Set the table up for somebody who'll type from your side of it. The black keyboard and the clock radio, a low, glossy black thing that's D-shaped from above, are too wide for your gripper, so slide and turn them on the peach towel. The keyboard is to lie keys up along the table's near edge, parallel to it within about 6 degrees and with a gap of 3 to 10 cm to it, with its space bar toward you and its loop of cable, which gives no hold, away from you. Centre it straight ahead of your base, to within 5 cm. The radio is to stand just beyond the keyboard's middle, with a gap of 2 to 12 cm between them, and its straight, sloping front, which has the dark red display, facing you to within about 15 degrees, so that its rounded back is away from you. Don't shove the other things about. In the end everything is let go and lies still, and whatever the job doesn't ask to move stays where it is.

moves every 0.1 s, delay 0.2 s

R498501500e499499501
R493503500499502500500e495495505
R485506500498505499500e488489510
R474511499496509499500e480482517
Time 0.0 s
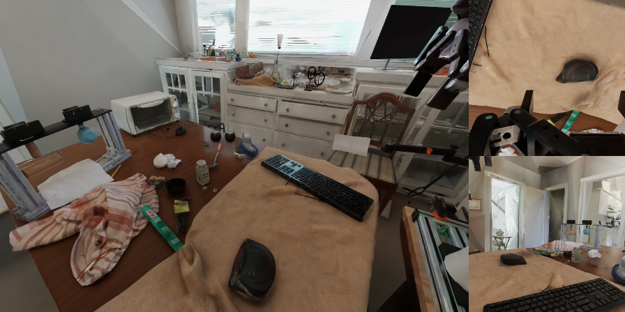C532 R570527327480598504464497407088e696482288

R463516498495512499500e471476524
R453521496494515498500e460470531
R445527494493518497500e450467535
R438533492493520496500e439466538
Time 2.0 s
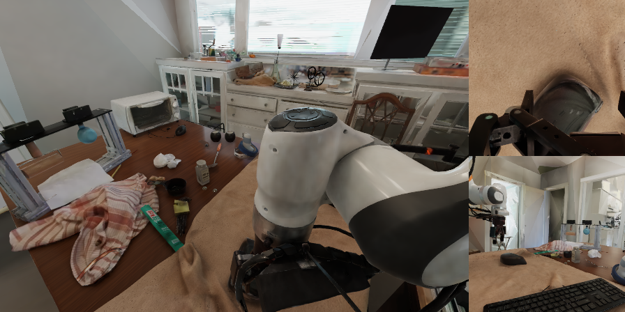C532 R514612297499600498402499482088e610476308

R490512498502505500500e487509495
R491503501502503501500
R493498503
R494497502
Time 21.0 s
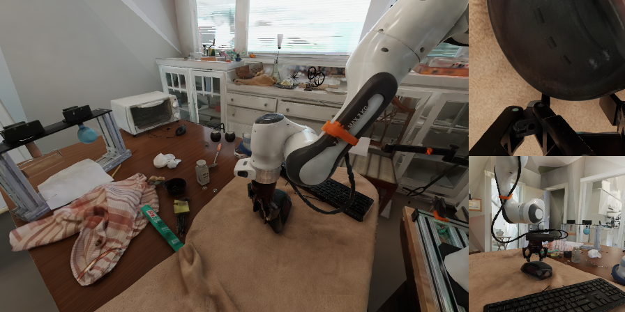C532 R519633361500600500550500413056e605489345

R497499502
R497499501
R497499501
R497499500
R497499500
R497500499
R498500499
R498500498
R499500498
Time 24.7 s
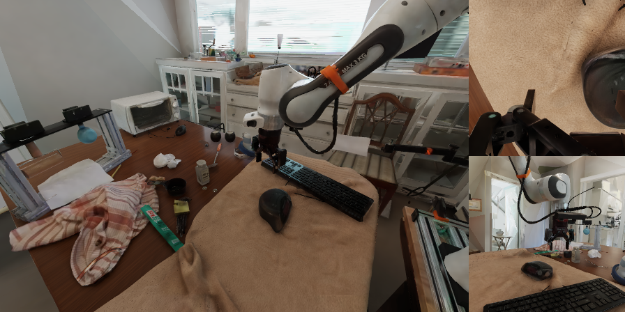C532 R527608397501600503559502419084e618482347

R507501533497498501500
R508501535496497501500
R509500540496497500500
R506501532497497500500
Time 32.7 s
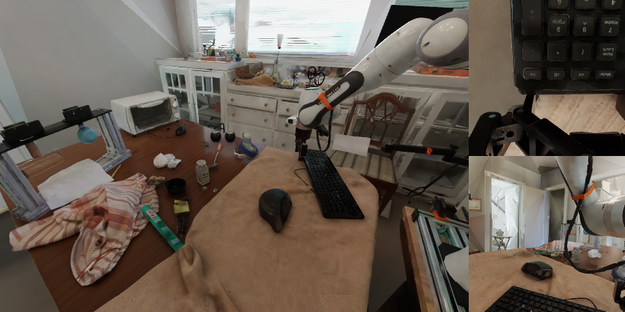C532 R581637462501600502490502400084e627505375

R513499488497502501500
R513499488497501501500
R511499488
R508499489
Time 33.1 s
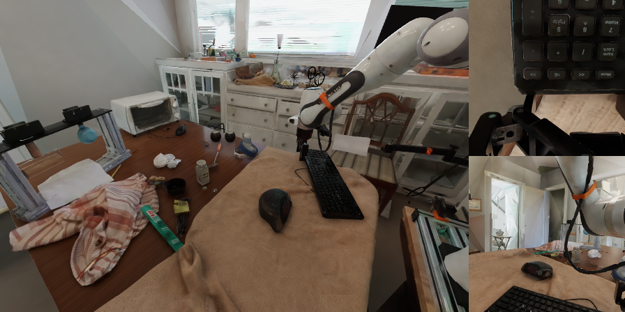C532 R583637462501600502488502401084e628504375

R503499491
R499499494
R497499497
R496499499
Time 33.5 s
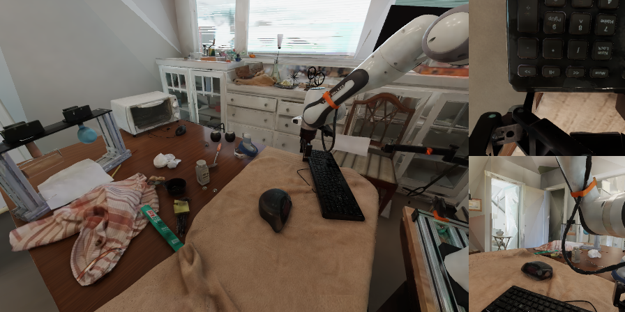C532 R586637460500600500487500401084e629502374

R495499501
R495499501
R495499501
R496499501
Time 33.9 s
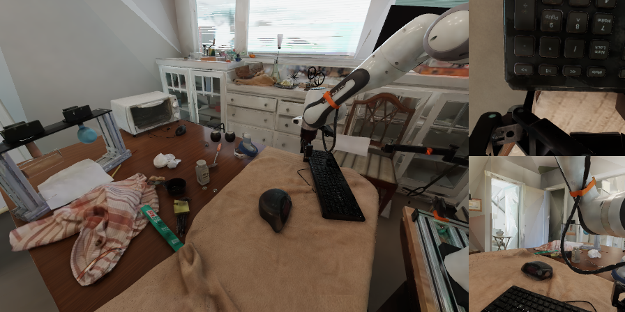C532 R587637459500600500488500401084e629502374

R496499502
R496499502
R497499503
R498499503
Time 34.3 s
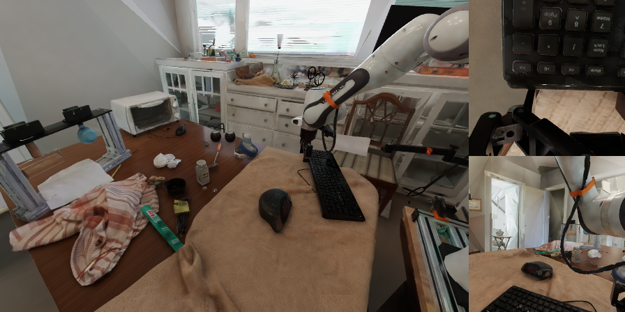C532 R586637459500600500489500401084e629502374

R499499503
R499500503
R499501502
R499501502
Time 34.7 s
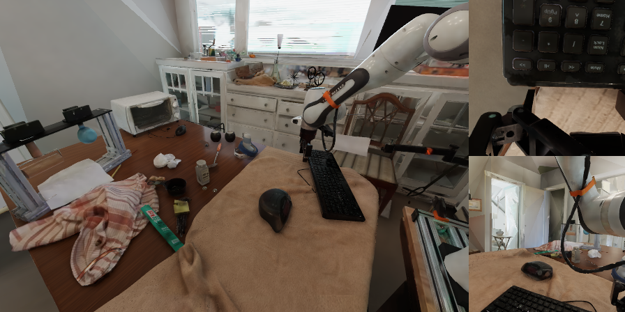C532 R586637459500600500489500401084e629502374

R499502501
R499502501
R499502501
R506502500500503500500
R512502499500505500500
R520502499500507500500
R526502499500509499500
R529502498501510499500
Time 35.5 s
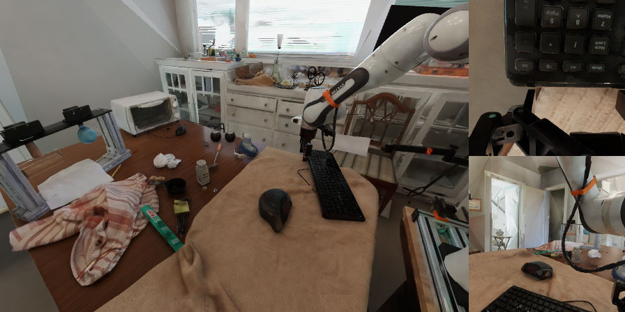C532 R586636460500600499487499401084e630502374

R533501498501510499500
R537500497501510499500
R539500496501511499500
R540499494502511499500
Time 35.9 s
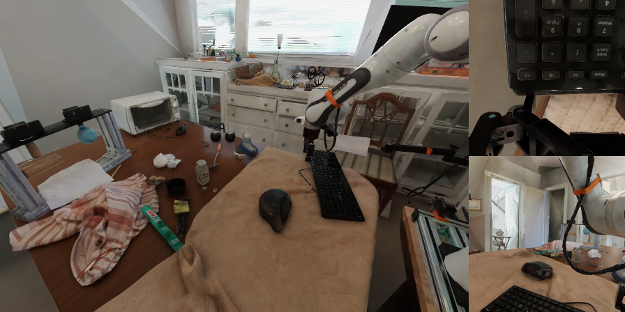C532 R590637460499600499480498402084e631502375

R539499493502511499500
R539499491502511499500
R539499490501512499500
R539499488501512499500
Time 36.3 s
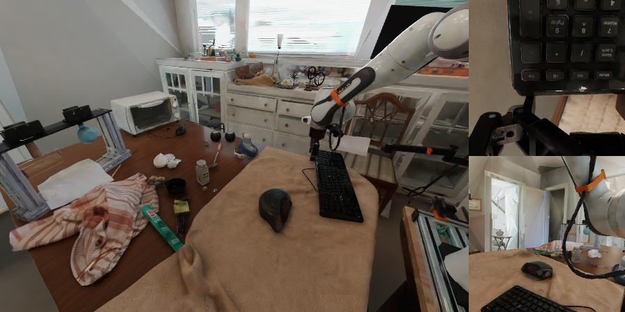C532 R598637461499600499471498404084e634500374

R539500487501512498500
R539500486501512498500
R538500484501511499500
R538501483501511499500
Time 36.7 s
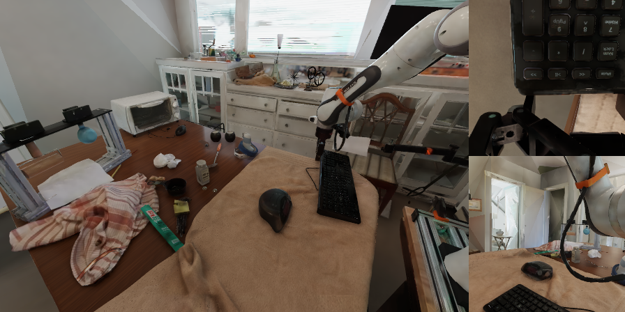C532 R606637461499600499461499408084e636498373

R538501482501511499500
R538501482501511499500
R535499482501511499500
R526497484501508499500
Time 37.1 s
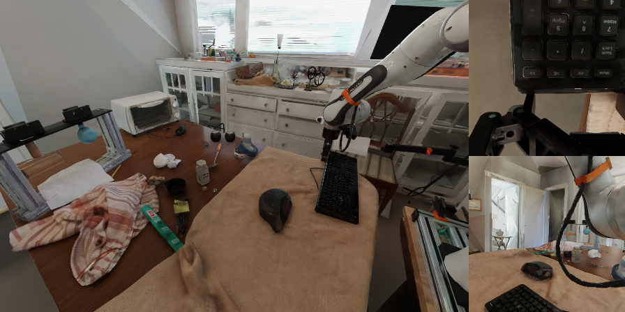C532 R614637459499600499453499412084e638496372

R518496486501505499500
R508482491502508499500
R502468495502511500500
R502465497502518500500
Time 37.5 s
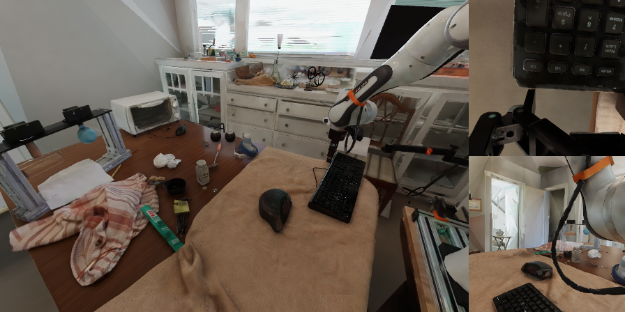C532 R620638457500600498447498415084e640495371

R504466496501522499500
R510475495500526499500
R515483495500527499500
R521490496500528499494
